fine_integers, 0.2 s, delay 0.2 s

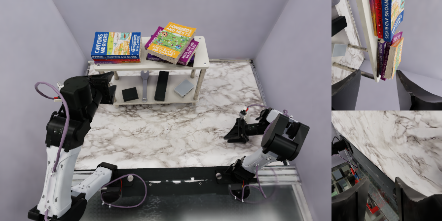R 173 -282 73, 16 79 -59, -12 -58 -81, 41. L 263 234 437, 94 -3 -34, 34 -1 94, 52. Camera -146 52 945, 49 -2 -87, -3 -100 0
17253,-28177,7313,-21926,2283,-1127,4133,26276,23388,43652,14799,14316,10099,5170

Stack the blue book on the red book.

17244,-28168,7334,-21923,2307,-1113,5229,26275,23383,43845,14715,14290,10171,5206
